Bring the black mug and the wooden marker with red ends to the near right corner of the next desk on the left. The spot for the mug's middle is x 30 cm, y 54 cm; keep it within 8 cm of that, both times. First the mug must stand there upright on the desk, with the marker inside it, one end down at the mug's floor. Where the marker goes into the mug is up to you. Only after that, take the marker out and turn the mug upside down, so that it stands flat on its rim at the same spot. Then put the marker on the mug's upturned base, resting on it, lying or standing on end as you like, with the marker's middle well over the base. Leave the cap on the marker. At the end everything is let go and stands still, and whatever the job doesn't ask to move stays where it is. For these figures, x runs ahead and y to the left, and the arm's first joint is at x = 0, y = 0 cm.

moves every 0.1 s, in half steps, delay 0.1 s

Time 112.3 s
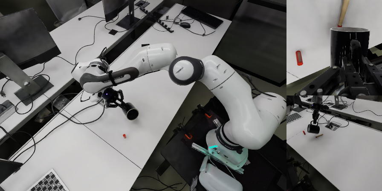C559 R472696352559578482567464564015e542611348

R614538383510472487490
R604538394517476496490
R567520430526488517490
R543492463534496535490
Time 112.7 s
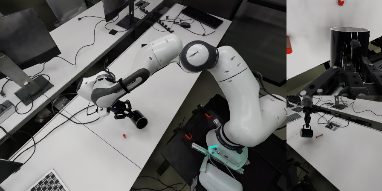C559 R486700335563577493560457568015e551598354

R535472480539498541490
R532466484543498544490
R529470481543496544490
R521474480539496541490
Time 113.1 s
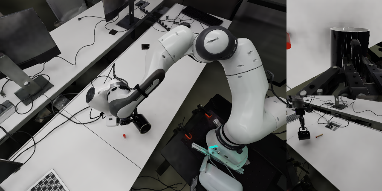C559 R492700329550587505568458560015e560586356

R512476483534496537490
R500476488528494532490
R489476493522494529490
R479476493521494527490
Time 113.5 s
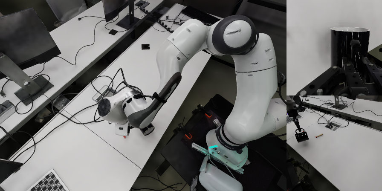C559 R498699325538591518573458554015e567576353

R473476492519494527490
R471476490517494526490
R467476492515494524490
R464474495512494520490
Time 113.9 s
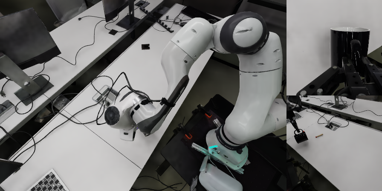C559 R501699323532591525576460551015e569571350

R460474501508494517490
R455476502506494517490
R453476502504494515490
R453476502504494515490
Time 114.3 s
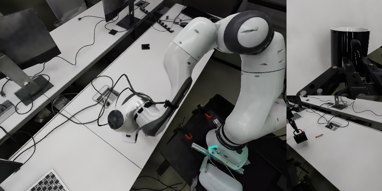C559 R501699323529591528577460550015e570569348

R460478501502496512490
R470484500501498508490
R482490502
R490498501
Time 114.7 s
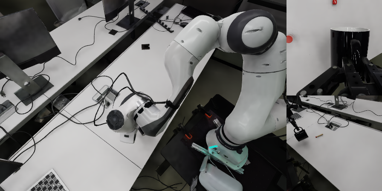C559 R497696322524592530578464551015e570568347

R496502501
R500504500
R500504498
R500506498
R500506498
R500506498
R500506498
R500506498
R500504498
hold
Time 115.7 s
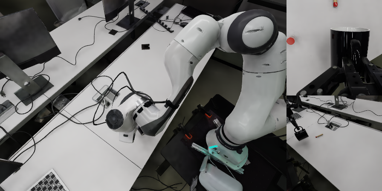C559 R496696323523593530578464551015e570568347

hold
hold
hold
hold
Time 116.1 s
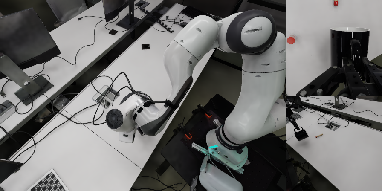C559 R496696322523593529578464551015e570568347

hold
Re499518520
Re503538543
Re504558563
R503500494e508574578
R501502494e510584582
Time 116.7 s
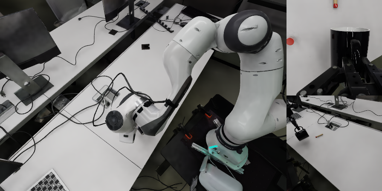C559 R496696323523592532577463552015e570572351

R501502494e510590580
R501502494e507588569
R501502494
R501500494
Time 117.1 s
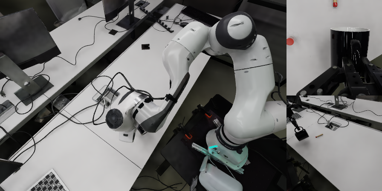C559 R496696323524593529578464551015e571583362

R500496498
R500492502506498499490
R501490506508496501490
R499492508506498501490
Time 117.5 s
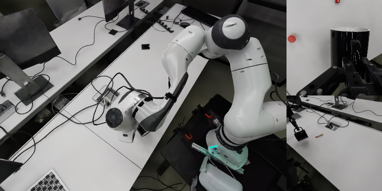C559 R496697322524593527578465551015e572588365

R501496506506498501490
R503498506
R503498506
R503498506
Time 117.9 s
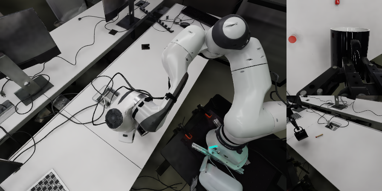C559 R495696322524593528578465551015e572588365

R503500504
R504502502
R504504501
R502506500
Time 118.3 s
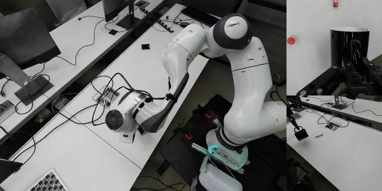C559 R496695323523592531578464551015e572586364

R500504498
R499504496
R497502496
R501504476509496511490
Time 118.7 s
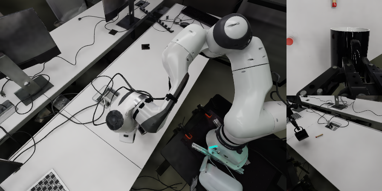C559 R496696323524592531578463551015e571586364

R507506459520494521490
R513506445530490530490
R518502438538486535490
R518498440542486538490
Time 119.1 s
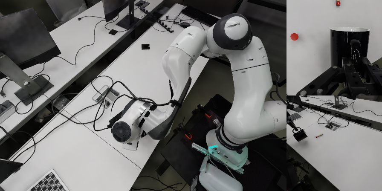C559 R497698317515591539580466550015e569584361

R515494443541486540490
R511494447541486540490
R508492451543488540490
R508492453543488540490
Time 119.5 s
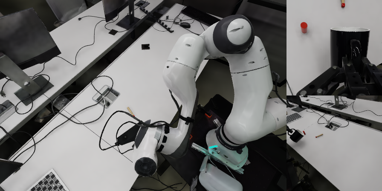C559 R501699306496583555582471549015e562579351

R506490452543488540490
R497490445543486542490
R488492440541486544490
R471496430539486543490
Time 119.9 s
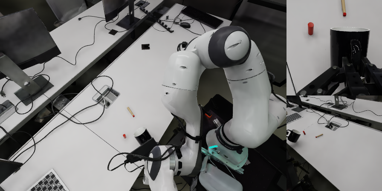C559 R503700299481571568584475549015e553576338

R458500422537486543490
R458500438528490532490
R452508435523490527490
R448518437521492525490
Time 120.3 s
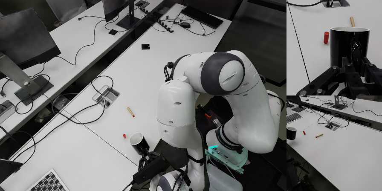C559 R499699287461550577584484552015e541579316

R446524437521492525490
R444532430521492525490
R445536424521492523490
R446538420521492523490
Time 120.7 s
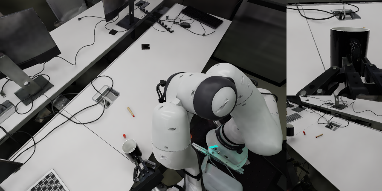C559 R490699278450537579582491556015e536586303

R463534443518496516490
R465534445518496518490
R461534445520496521490
R457534442521494523490
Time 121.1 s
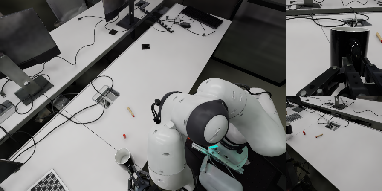C559 R482701267443526578580495560015e532595291

R468534452520496519490
R475536457520498515490
R482534463519498512490
R484532470519498512490
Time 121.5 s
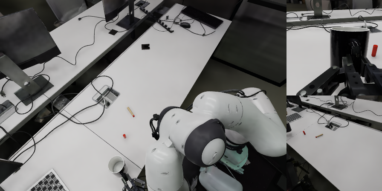C559 R476703259438515577578500563015e531602282

R487530476519498510490
R492528483517500508490
R496528487517500506490
R499526490516500504490
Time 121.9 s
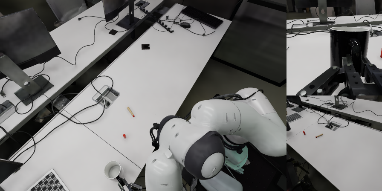C559 R472704254435509576576503565015e532607276

R501526492516500502490
R501526492516500502490
R503526492518500502490
R506526497516500502490
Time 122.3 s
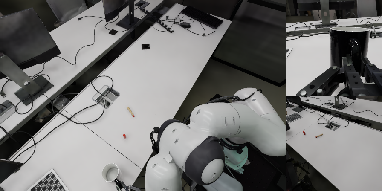C559 R469705251434506575576504565015e532610274

R512526502495502526490
R513524506472504547490
R517524510444506577490
R519526512425506597490
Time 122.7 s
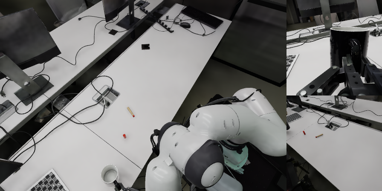C559 R468704249433503575573522564015e532612273

R523528513412506608490
R524530515405506613490
R524532517403508615490
R526530517400508616490
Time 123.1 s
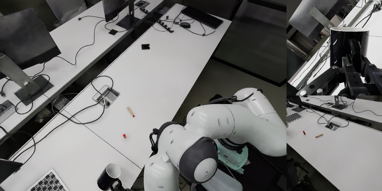C559 R467704249433501574544581539015e531616275

R526530517400506616490
R526530515400506616490
R528530516400506616490
R530528516399506614490e491568535
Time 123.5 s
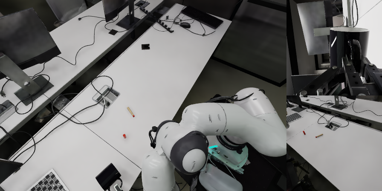C559 R466704249433500574486598487015e529622280

R532528516399506614490e494564533
R530524516398506616490
R530520514398506616490
R532522514399506614490
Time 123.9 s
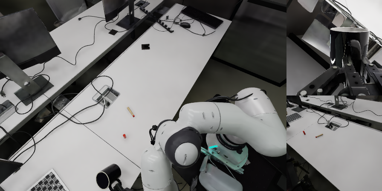C559 R466704249433500574437553443015e528627284

R534526518430508578490e500556528
R534528518460508541490e502542516
R532522516486508516490
R531516512495506505490
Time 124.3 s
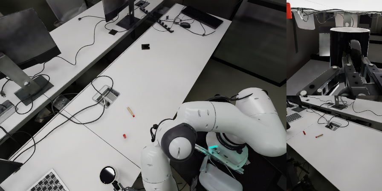C559 R467706249433501574426503433015e527632287

R529516512500506500490
R529516512502506498490
R527516511502506498490
R521514509
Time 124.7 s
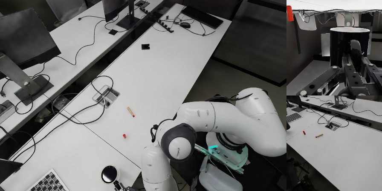C559 R468706250433500575425499433015e527632287

R511508505
hold
R496496501
R494494499
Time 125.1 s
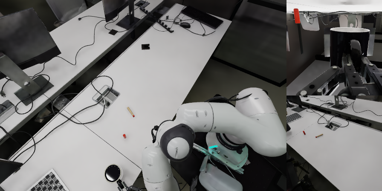C559 R471708251435501576424500435015e528635287

R496496499
R498498498
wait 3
R496498498
R496498499
R496508499
R496520499500500498490
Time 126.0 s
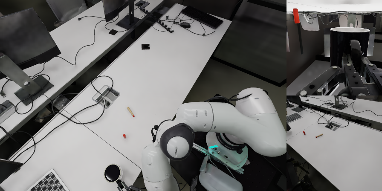C559 R471708251435501576424499435015e528635288

R496538499499500496490
R496556499e505508476
R496562499497500496490e506506472
R496560499497500496490
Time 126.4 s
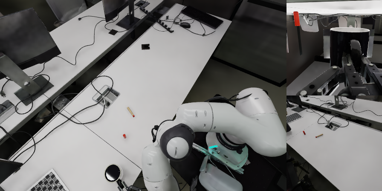C559 R471711251435502576424501434015e528636288

R496546498
R499536496494504501490
R499530496494504501490
R500528498496504501490e506492467
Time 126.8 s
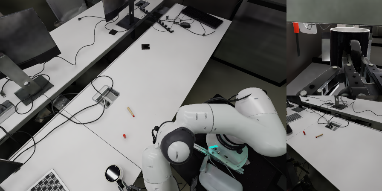C559 R470716251434503575425502434015e528637286

R500526498e507488465
R500520498
R495510495
R493504495
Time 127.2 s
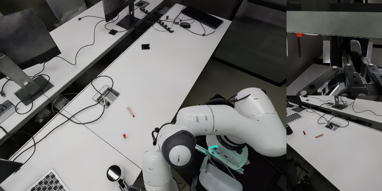C559 R471719251435504576424503435015e529638284

R492502497496502503527
R492502499496502503527
R494502499496502503526e503478478
R496508498496500501517e503482480
